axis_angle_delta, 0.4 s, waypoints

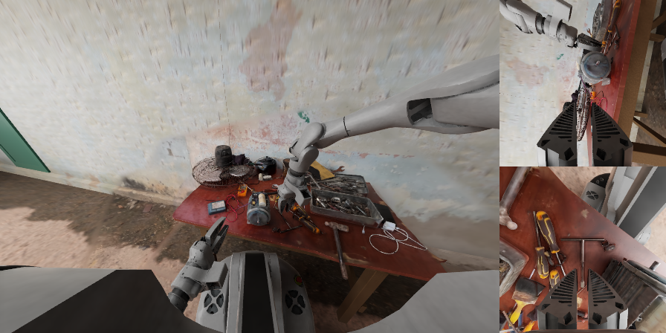R 273 -145 55, 17 6 -98, -34 94 0, 25. L 156 130 91, 95 -31 0, -6 -17 -98, 36. Base. Camera -244 23 561, 89 0 -46, 1 -100 0

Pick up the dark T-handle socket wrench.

right position: 0.4 0.1 -3.8; rotation: -0.44 0.53 0.73 0.2; gripper: 2.6
left position: 0.0 0.0 0.0; rotation: -0.94 0.33 0.05 0.1
base: 0.0 0.0 0.0
